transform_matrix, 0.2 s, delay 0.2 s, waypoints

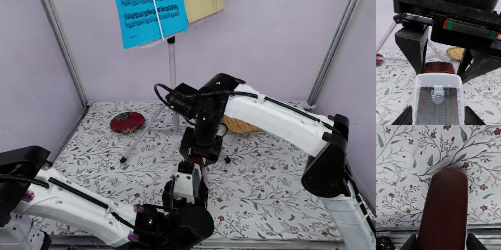R 232 3 175, 7 17 -98, -20 -96 -18, 51. L 173 17 169, 98 -18 -12, -18 -98 3, 55. Camera -177 10 653, 76 3 -65, 3 -100 -1
right matrix: 0.977 -0.200 0.069 0.232 -0.209 -0.963 0.171 0.003 0.033 -0.181 -0.983 0.175; gripper: 0.051
left matrix: 0.122 -0.180 0.976 0.173 0.004 -0.983 -0.182 0.017 0.993 0.026 -0.119 0.169; gripper: 0.055

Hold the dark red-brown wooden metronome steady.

right matrix: 0.978 -0.196 0.070 0.232 -0.205 -0.963 0.176 0.003 0.033 -0.187 -0.982 0.175; gripper: 0.045
left matrix: 0.140 -0.180 0.974 0.178 -0.018 -0.984 -0.179 0.016 0.990 0.007 -0.141 0.155; gripper: 0.052
